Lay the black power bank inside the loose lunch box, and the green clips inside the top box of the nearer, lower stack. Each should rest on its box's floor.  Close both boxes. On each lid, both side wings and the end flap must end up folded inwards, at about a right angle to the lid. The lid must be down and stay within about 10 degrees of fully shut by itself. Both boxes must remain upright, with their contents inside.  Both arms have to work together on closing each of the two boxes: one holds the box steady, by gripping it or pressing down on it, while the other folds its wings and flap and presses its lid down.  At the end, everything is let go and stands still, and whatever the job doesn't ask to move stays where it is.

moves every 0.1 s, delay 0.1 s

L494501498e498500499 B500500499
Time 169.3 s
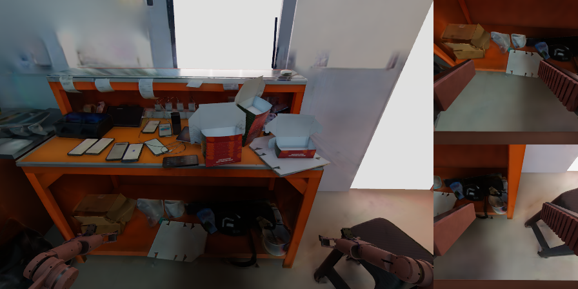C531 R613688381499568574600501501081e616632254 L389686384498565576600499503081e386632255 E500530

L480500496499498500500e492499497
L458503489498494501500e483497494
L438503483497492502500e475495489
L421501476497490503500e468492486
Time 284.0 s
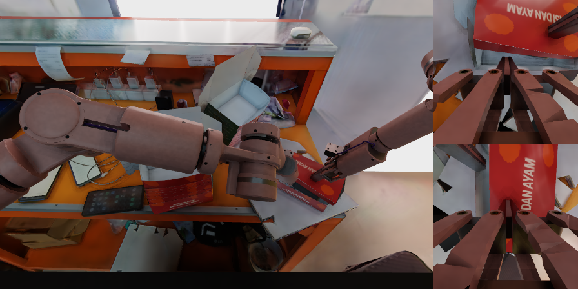C546 R566623334476594524557494582000e649529308 L547627335538586535580488442000e452542299 E500546

R500502500
R500502500
R500503500
hold
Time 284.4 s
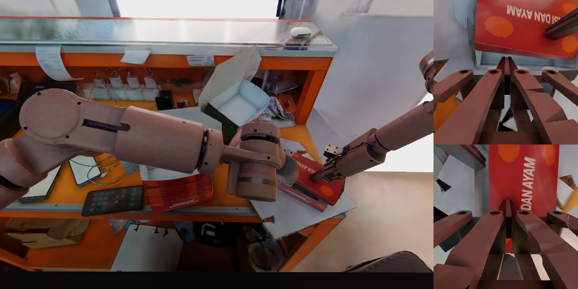C546 R566624334476594524557494582000e649529309 L547627335538586535580488442000e452542299 E500546

R500502499
R500502499
R500502500
R500502500
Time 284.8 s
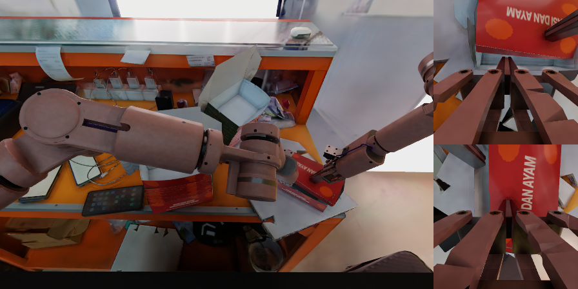C546 R566624334476594524557494582000e649530309 L547627335538586535580488442000e452542299 E500546

R500503500
R500503500
R500500500
hold
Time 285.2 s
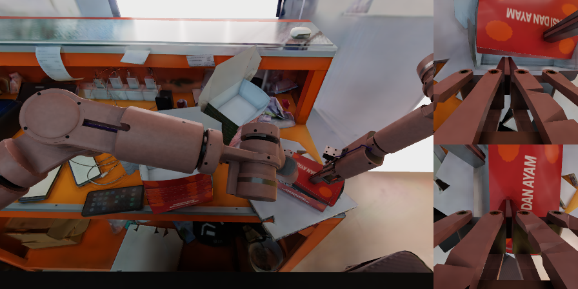C546 R566625334475594524557494582000e649530309 L547627335538586535580488442000e452542299 E500546

hold
R500499500
R501498499
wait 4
R500479500 L499479500
R500457501 L497458500
R499468504500502501500 L495467500
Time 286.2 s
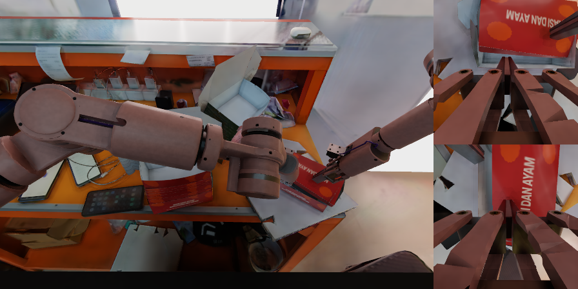C546 R567619333476594523556494582000e650528308 L546622334537586534580489441000e451540299 E500546

R500488505500503501500 L493483500501501499500
R501494504500503501500 L492488499502502499500
R500493504499503501500 L492489499
R501493504499503501500 L491489500501501499500
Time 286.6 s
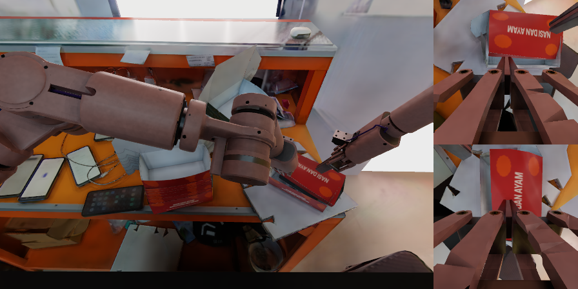C546 R567612335476594523560495580000e650525306 L543614334539585535579489440000e447533302 E500546

R501493504500503501500 L491488500502502498500
R501493504499503501500 L492489500
R501496505499503501500 L491490500501501500500
R501498506499504501500 L490490500502502499500
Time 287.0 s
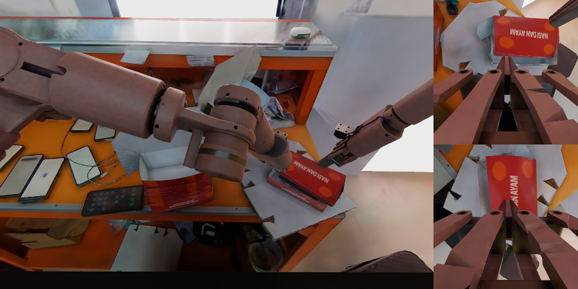C546 R567610336476594523563497577000e651525305 L539609334541584536578489438000e441528305 E500546

R502499506499505501500 L490490500
R502499507499505501500 L490491500501501499500
R501499507499504502500e502506501 L490491499501502499500
R501499506499504502500e502506501 L489490500502502499500
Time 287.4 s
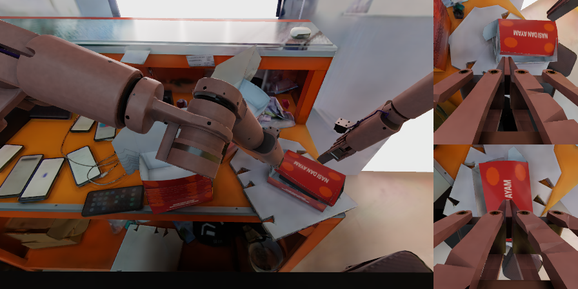C546 R568609339475594524568499573000e651525305 L535606333543583537576489436000e436524308 E500546

R502499506498505501500 L490490500
R501499504499503501500 L493493499
R501499504499503501500 L493493499501501499500
R502499505499505501500 L491492499502502499500
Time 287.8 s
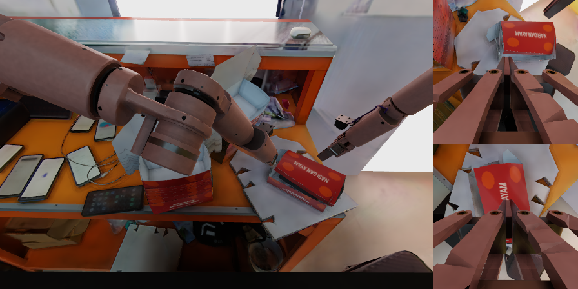C546 R569608341475594523572502569000e652526305 L531602333544581538575489435000e431520310 E500546

R501498506499505501500 L489491500502502499500
R501498506499504501500 L489490500
R502499506499504501500 L490491500501501499500e487490501
R502499506499505501500 L490491499502502499500
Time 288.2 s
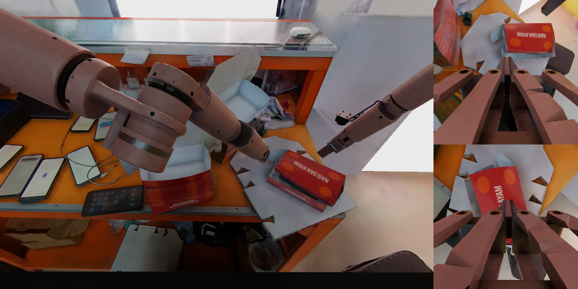C546 R570608344475594524577504564000e652527305 L527598332546580538573490433000e425517311 E500546

R501499506499505502500 L489491500
R501499505499503501500 L493493500501501499500
R502499505499503501500 L493494499
R501499505499504501500 L489493499501501499500
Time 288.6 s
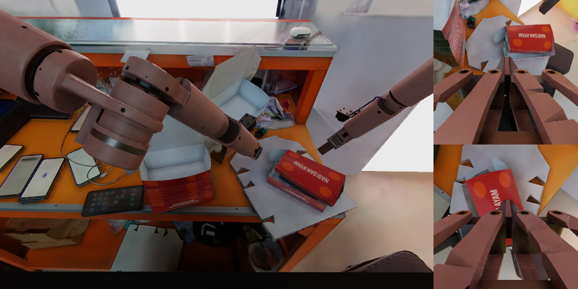C546 R570607346475594524581507559000e652527305 L522595332548579539572491431000e420514312 E500546

R501499505498505501500 L489492499502502499500
R502498506498504502500 L489492499502502499500
R502498507499504502500 L488493499502502499500
R502499506499505501500 L488493499502502499500
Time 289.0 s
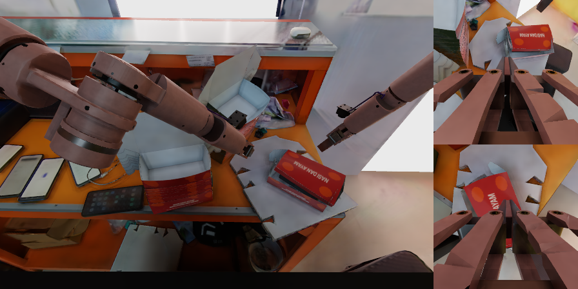C546 R571607349474594523584510553000e652527305 L517592332550577540570491429000e414513313 E500546

R502499506499505501500 L489492499
R501499504499503501500 L493494499501500499500
R501499504499503501500 L493496499501501498500
R501499506499504501500 L489495498502503498500
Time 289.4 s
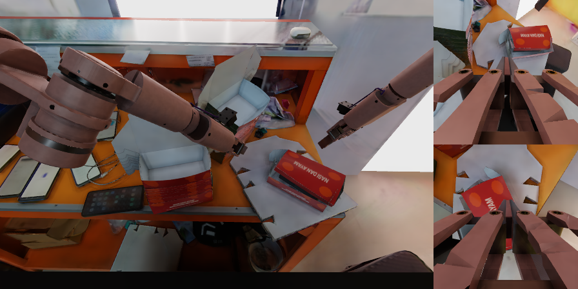C546 R572606351474594523587512548000e652527305 L513590331552575540568492428000e409511314 E500546

R501499506499504501500 L487494499502502499500
R501499506499505501500 L487495498502502499500
R502498506499505501500 L488495499502503498500
R502498506499504501500 L488495499502502499500
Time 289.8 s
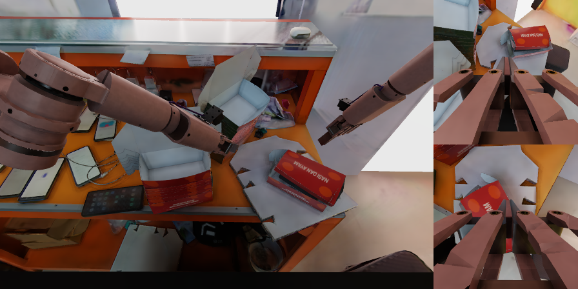C546 R572606354474594523590514542000e652528306 L508588331555573541565493425000e402511315 E500546

R501499506499504502500 L488495498502502499500
R501499504499503501500 L492496498
R501499504499503501500 L491497499502501499500
R501499506499504501500 L488497499503502498500
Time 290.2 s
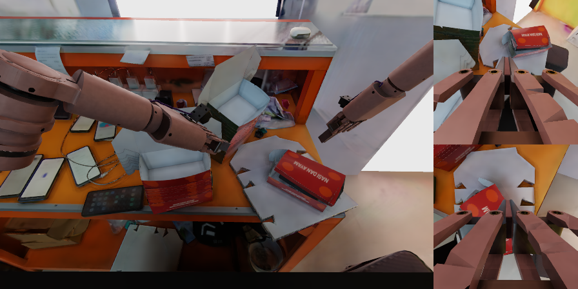C546 R573605356474594523592516537000e651528306 L503586330557571541563494423000e395512316 E500546

R501499506499505501500 L488496498502502498500
R500499506499505501500 L487497498502502499500
R501499506498504501500 L487496498502502499500
R501499506498504502500e500506503 L487496498502502499500
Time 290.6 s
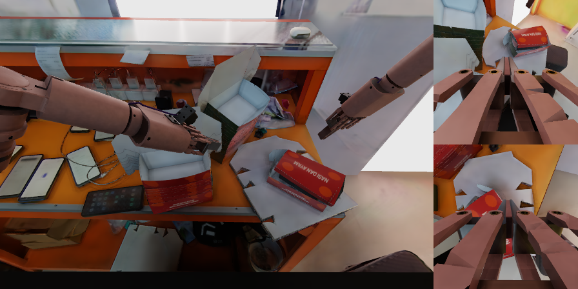C546 R573605358474594523594518530000e651528307 L498584329560568542560496420000e388513316 E500546

R501499506499505502500 L487496499502502499500
R501499504500503501500 L491498499501502499500
R500499504499503501514 L491498499501502499500e486510503
R500499506499504501506 L488496498502502498500
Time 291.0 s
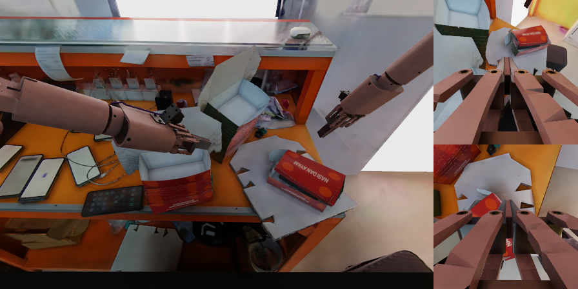C546 R574604360473594523595521524001e651529307 L493583329562566542558497418000e381515316 E500546

R500500506499505501500 L488496498502502498500
R500500506499505501500 L487497498502502499500
R500499506499504501500 L487497498502502499500
R500499506498504501500 L487496498502502498500
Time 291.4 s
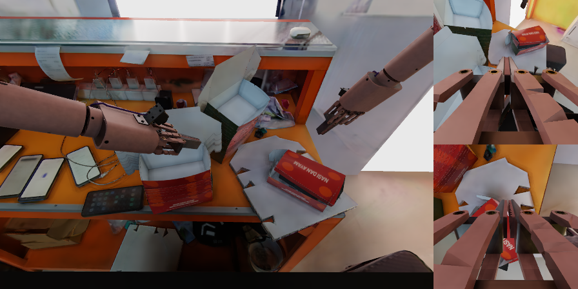C546 R574604363473594523596523517002e650529308 L487582328565564542555499417000e373519316 E500546

R500499506498504501500 L487496498502502498500
R499499505499503501500 L491498499e487513500
R499500504500504501507 L491498500502501499500e487514501
R499500505499505501507 L488497498502502499500
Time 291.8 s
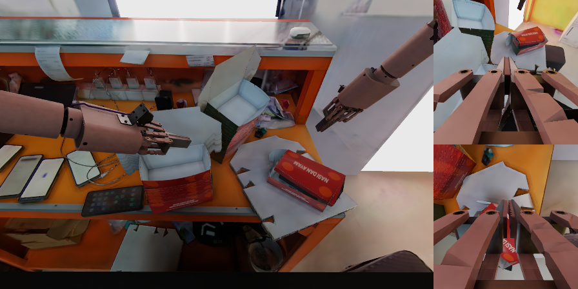C546 R574604365473594523596525511003e648530309 L482580327567561542553500415000e365523315 E500546

R499500506499504501505 L486497499502502499500
R498500506499504502500 L487497500502502498500e477516494
R499499506498505502500 L487497500502502498500e477518493
R499499506499505501500 L487497499502502499500
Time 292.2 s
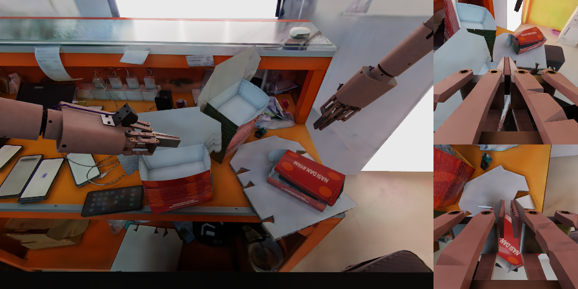C546 R573604368473593523596527504008e647530310 L477579327570558542550502413000e357528313 E500546

R498500506499504501500 L486497499502502499500
R499500504 L491498500
R499500504499503501509 L491498501501502498514e484516492
R498500506499505501509 L488498501503503498508e478527490
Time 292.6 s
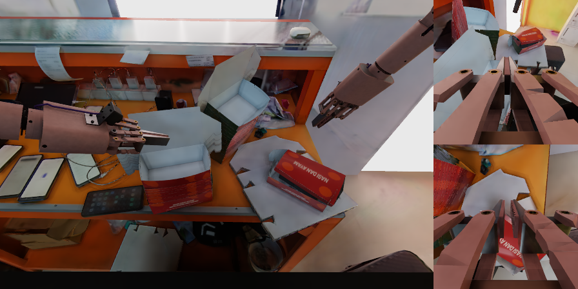C546 R573604370473593523596528498010e646530311 L472578327572556541547504412001e348533308 E500546

R497500506499505501506 L485499501502502498506
R497500506499504501500 L486498500502503498500
R498500506499504501500 L486498502502502498500
R497500506498504502500 L486499502502502498500
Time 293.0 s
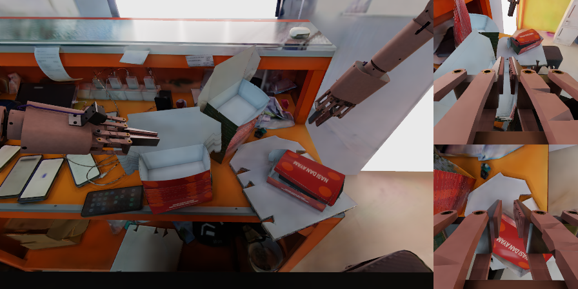C546 R572604372473593523595530491016e644530313 L466577327576552540543507410007e339542302 E500546

R497500506498505502500 L486499501502502498500
R498500504499503501500 L490499501
R498500504500502500509 L490499502502501499508
R498500506499504501509 L488498503503503499508
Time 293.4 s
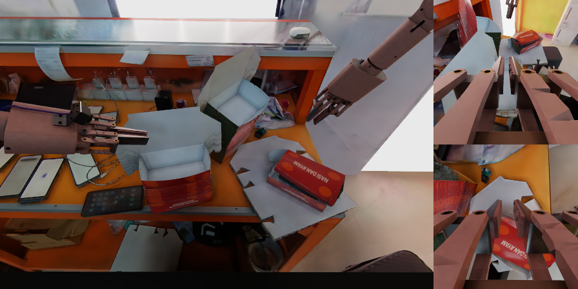C546 R571604375472593523594531485018e643531314 L461576327578549539540509409008e332546293 E500546

R498500506499505501506 L486500504502502498505
R498500506499505501500 L486499504503502498500
R497500506499504501500 L485500503502502499500
R497501506499504501500 L485499504502502498500
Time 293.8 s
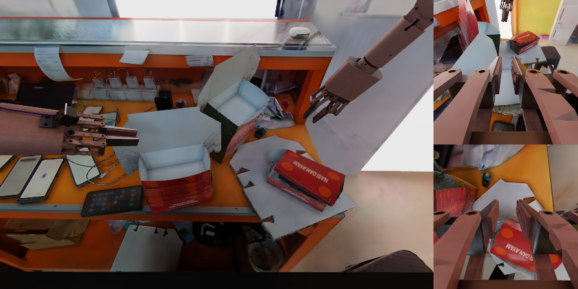C546 R570604377473593524592533478024e641531315 L456576327581546537535513407013e325546281 E500546

R497500505498504502500 L485499504503502498500e491501474
R498500504499503501500 L489499503
R498500505499504501509 L490500502501502499509
R497500506499505501509 L488499503503503498509
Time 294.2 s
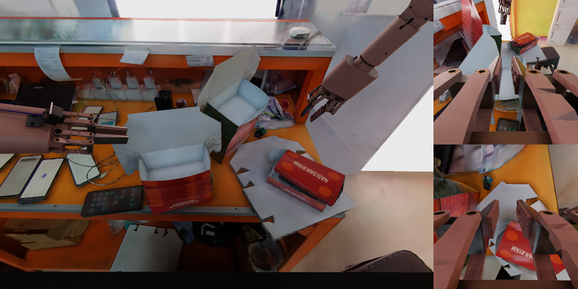C546 R569604379472593523590534472026e639531316 L451576328583543535532515406015e322546272 E500546

R497500506499504501506 L486499504502502498506
R497500506499504501500e496506504 L486499504502502498500
R497500506499505501500e496506504 L487499504502502497500
R497500506499505502500 L486499503502502498500
